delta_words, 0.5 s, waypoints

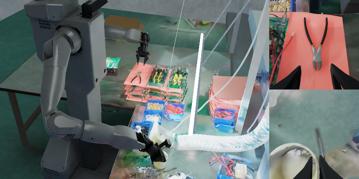R 162 1283 1180, 61 78 10, 17 0 -99, 10. L 49 1156 2042, -17 71 -68, -97 1 25, 45. Camera 1362, 0 56 83, 100 0 0

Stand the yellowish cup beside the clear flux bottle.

R right 4 up 6 away 5 tipaway 1 tipright 2 close 10 L right 0 tipaway 0 close 1
